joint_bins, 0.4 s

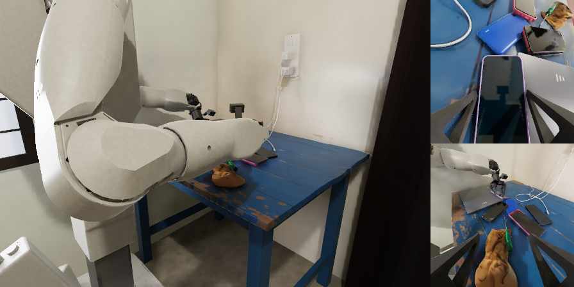R joints 34 -42 -8 118 -26 -6 45, 391 -237 151, 50 81 -32, 85 -53 0, 88. L joints 32 31 -39 -66 -1 22 79, 603 160 27, -13 -66 -74, -94 -14 30, 89. Camera -229 -824 411, 64 70 -31, 74 -68 0

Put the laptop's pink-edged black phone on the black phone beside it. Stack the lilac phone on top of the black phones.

128 128 128 128 128 128 128 255 128 128 128 128 128 128 128 116
